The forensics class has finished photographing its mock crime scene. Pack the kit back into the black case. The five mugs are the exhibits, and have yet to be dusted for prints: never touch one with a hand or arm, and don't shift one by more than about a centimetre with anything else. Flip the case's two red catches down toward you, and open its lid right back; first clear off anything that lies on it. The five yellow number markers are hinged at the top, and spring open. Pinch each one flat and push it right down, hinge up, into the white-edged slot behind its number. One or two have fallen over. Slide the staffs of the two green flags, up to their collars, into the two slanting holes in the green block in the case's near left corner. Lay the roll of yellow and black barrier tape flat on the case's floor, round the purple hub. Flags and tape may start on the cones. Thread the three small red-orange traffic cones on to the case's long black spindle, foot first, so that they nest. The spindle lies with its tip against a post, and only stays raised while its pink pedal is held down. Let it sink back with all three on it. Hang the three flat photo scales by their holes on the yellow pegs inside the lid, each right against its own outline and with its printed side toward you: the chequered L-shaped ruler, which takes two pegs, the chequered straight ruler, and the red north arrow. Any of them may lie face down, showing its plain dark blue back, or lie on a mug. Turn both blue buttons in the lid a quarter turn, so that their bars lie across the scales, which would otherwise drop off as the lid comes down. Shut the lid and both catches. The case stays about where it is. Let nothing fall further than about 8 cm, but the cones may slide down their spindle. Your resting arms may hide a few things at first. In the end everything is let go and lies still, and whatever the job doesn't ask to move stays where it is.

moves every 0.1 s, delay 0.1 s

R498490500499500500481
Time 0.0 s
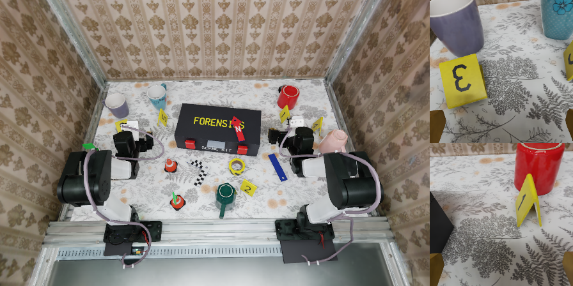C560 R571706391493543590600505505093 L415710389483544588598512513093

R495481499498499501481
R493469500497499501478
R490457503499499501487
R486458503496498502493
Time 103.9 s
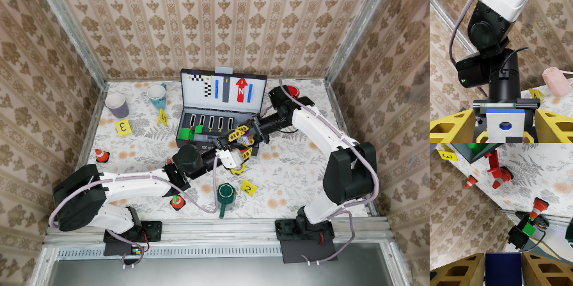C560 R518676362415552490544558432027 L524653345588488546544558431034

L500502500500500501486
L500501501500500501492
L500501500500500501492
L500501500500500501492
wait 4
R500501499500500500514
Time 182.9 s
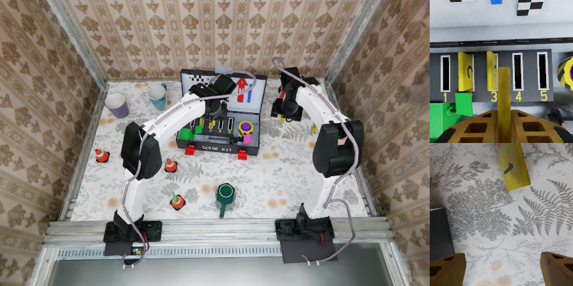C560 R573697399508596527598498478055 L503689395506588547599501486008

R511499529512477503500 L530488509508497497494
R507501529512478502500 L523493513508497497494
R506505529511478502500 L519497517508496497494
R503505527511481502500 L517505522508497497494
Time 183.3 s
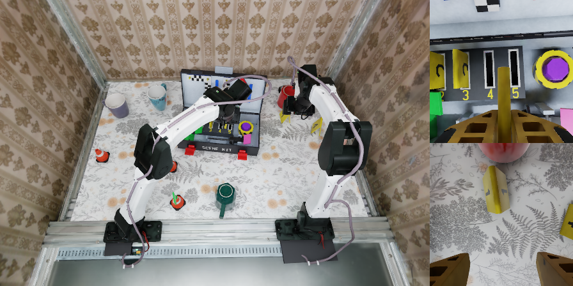C560 R581697404504594533600497495051 L511690393506588547599502485008

R500503524510485502500 L514510525508497496494
R496499521510488503500 L513509525509498496494
R491499518509490503500 L513506526510498494494
R489499517508492504500 L512506527510498495494
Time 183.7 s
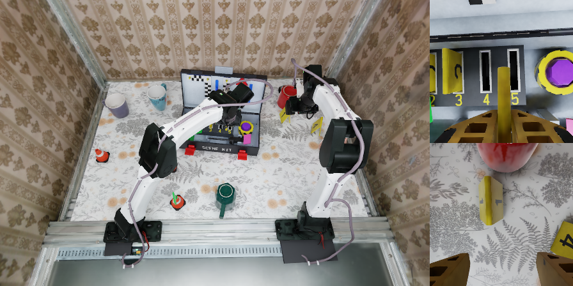C560 R584698406502594535600496504051 L512696394504588546599503486008

R490500515507494504500 L511506527509498495494
R490500515507495504500 L511505526509498495494
R490499515507496505500 L510503525509498495494
R491499514507497504500 L509501523509499496494
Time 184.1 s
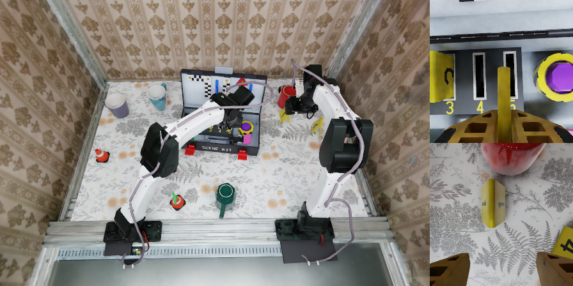C560 R583698407500593537600497507051 L513700395505588547599502486008

R494500510506498503500 L509501524509499496494
R496501507504499501500 L508502524508499496494
R498500504 L508502524508498496494
R499497503 L507500523508498496494
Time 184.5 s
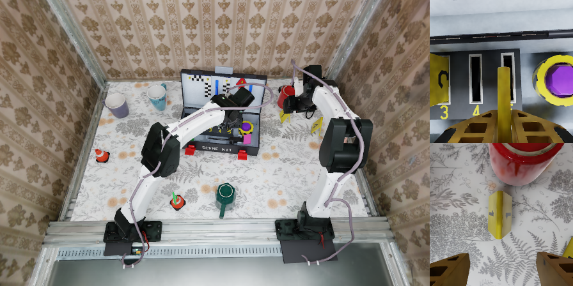C560 R581698410497591540600500508051 L514702396505588547599502486008

R500498501 L506497522508498496494
L506495522508498496494
L505494522508498496494
L505494521508499496494
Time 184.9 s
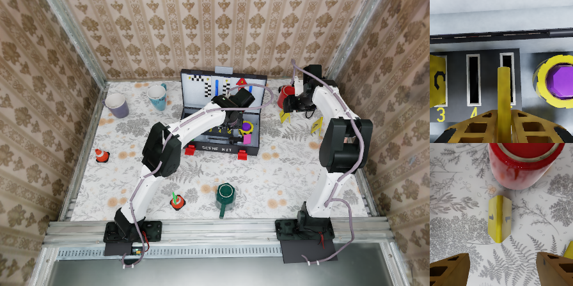C560 R581698410497591541600499508051 L514703397505588547599502486008

L505494520508499496494
L505492516507499497494
L504494511505500498494
L504496505503501499494
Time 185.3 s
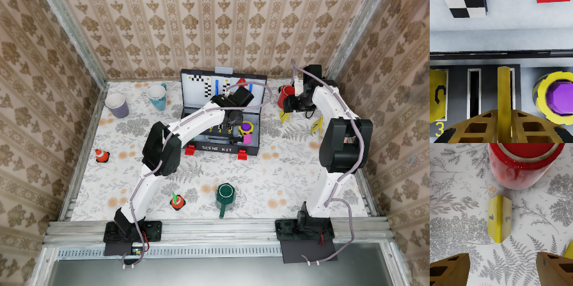C560 R581698410497591541600499508051 L515702401506585552599500488008

L503496503
L502496501
L501497500
L501497500
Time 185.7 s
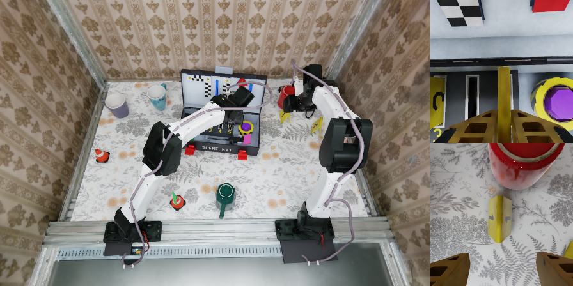C560 R581698410497591541600499508051 L515702402507584553599500487008

L501498499
L501498499
L501498499
L500498500
L500498499
L500498499
L501498499
hold
R498511504499501501500 L501501499
R497522509499502501500 L502504499500499500494
R497531513499503501500 L502505499
R496536516500504501500 L502505499
R496533516500504500500 L501506500
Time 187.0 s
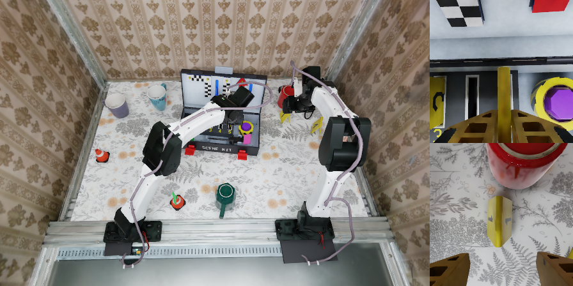C560 R581704411497592539600500506051 L515702402507584553599500487008

R495521515502503500500 L501506500
R496515516503502500500 L501506500
R497514515503501500500 L501506500
R498517513 L501506500
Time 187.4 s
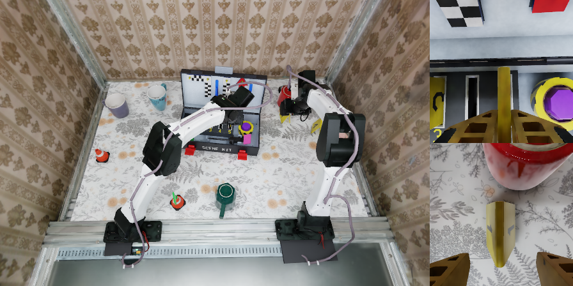C560 R581708414498592540600501504051 L516702402507584554599500487008

R497519512 L501506500
R497516510 L500507499
R497515510 L499506499
R497516510 L499505499
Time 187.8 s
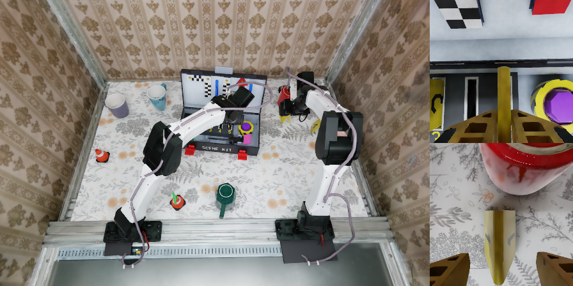C560 R581711415498592540600501504051 L516703402507584554599500487008

R497517510 L499504499
R497515508 L499504498
R497512507 L498504498
R497509507 L499502499
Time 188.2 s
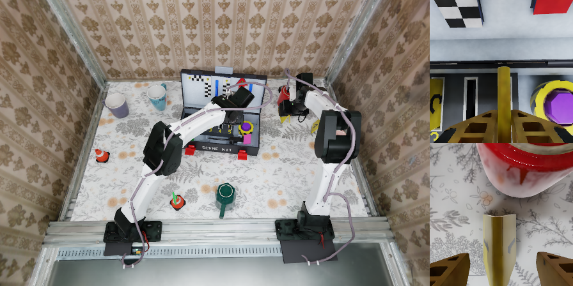C560 R581713416498592540600501504051 L516703402507584554599500488008

R497509506 L499501499
R497509506
R497509506
R497508504
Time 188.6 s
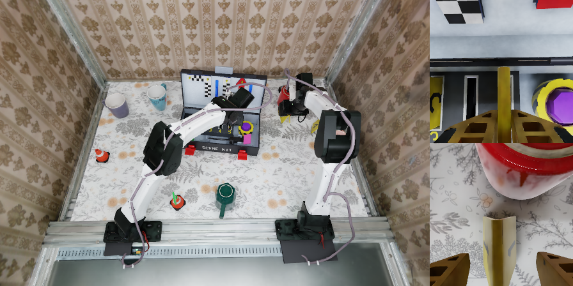C560 R581714417498591540600500504051 L515704402506584554599500488008

R498504503
R499500502
hold
hold
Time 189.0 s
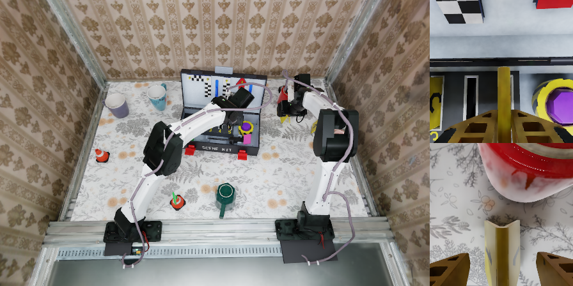C560 R580715418498591541600500504051 L515704402506584554599500488008

hold
hold
R500500499500500500460
R500500499500500500460
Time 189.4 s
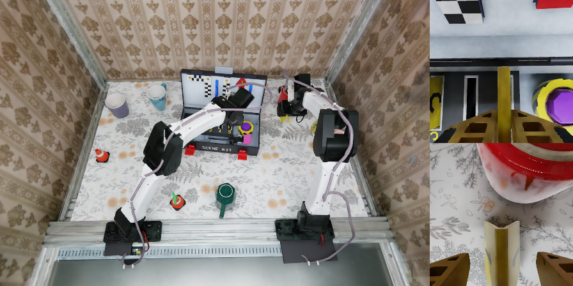C560 R580715418498591541600500504032 L515704402506584554599500488008

R500500499500500500468
R500501498499500500487
R500501498499500500493
R500501498499500500493
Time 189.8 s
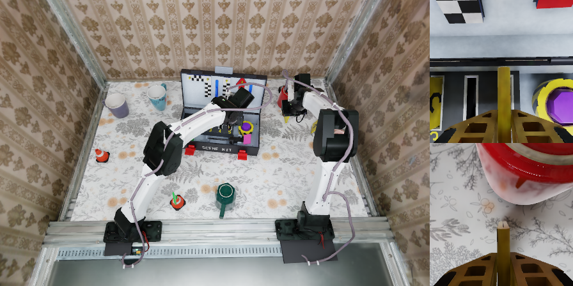C560 R580715418498591542600500504007 L515704402506584554599500488008

R500501498499500500493
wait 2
L501500498
L502502497499500500494
L503502497
L503501498
L503501498
L503501498
L503501498
L503500498
L502500498
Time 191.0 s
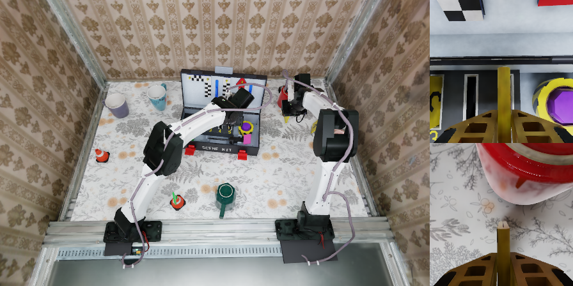C560 R580715418498591542600500504007 L516704402506584553599500488008

hold
hold
hold
hold
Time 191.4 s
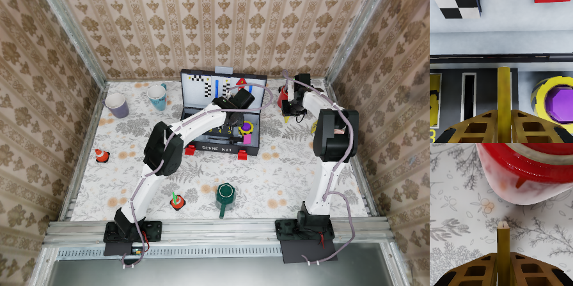C560 R580715418498591542600500504007 L516705401506585553599500488008

hold
L501498501
L501498501
hold
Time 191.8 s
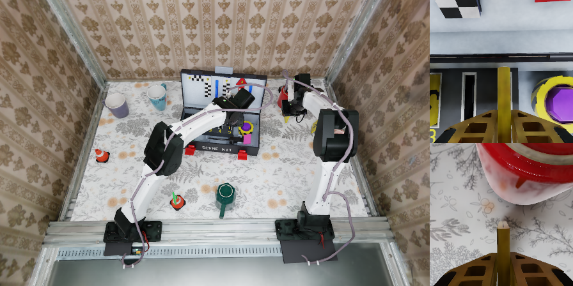C560 R580715418498591542600500504007 L516704402506584553599500488008

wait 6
L500501500
L500502500
L500502500
L500502500
L500502500
L500502500
L500502500
L500502500
L500504500
L500506500
L500505500
L500505500
L500505500
L500505500
L500508500
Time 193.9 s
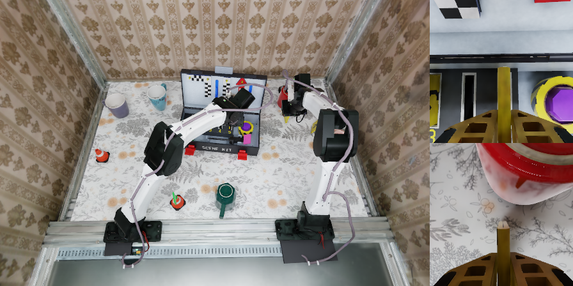C560 R580715418498591542600500504007 L516705401506585553599501488008

L501509500
L501513500
L500515499
L500514499
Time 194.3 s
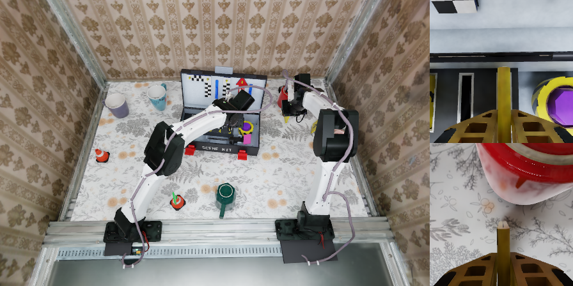C560 R580715418498591542600500504007 L516708402506584554599500488008

L500513499
L500512499
L500513499
L500513499
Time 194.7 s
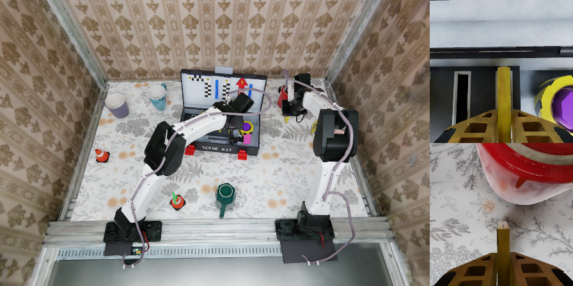C560 R580715418498591542600500504007 L516710402506584554599500488008

L500513499
L500513499
L500510499
L500507499
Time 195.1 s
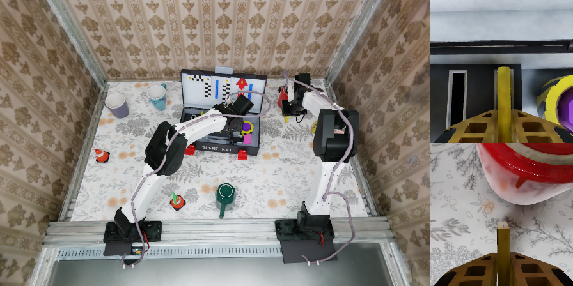C560 R580715418498591542600500504007 L516713402506584554599500488008

L500506499
L500506499
L500506499
L500506498
L499506498
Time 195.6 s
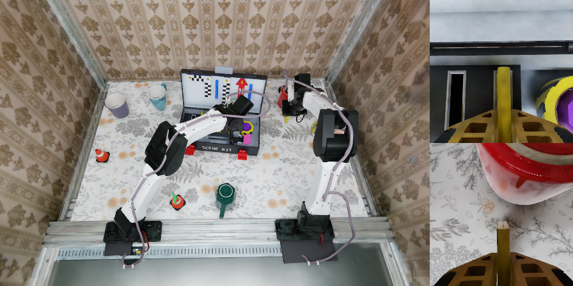C560 R580715418498591542600500504007 L516713402507584554599500488008

L499506498
L499506498
L499506498
L499506498
L499505498
L499506498
L499505498
L499503499
L500500500500500500494
L500500500500500500514
L500500500500500500509
L500500500500500500506
L501494501
